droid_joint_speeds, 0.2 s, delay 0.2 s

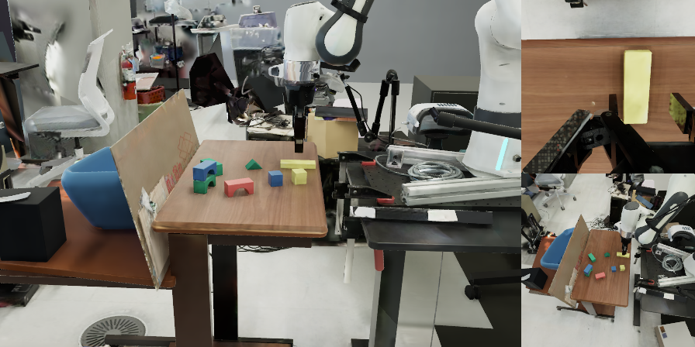R joints 5 14 -8 -143 2 157 -7, 472 -26 58, -1 -1 -100, -3 100 -1, 54. Camera 463 1219 428, 8 -94 -34, -100 -9 0

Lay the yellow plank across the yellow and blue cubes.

[0.00, 0.01, 0.00, 0.01, 0.01, 0.00, -0.01, 0.38]
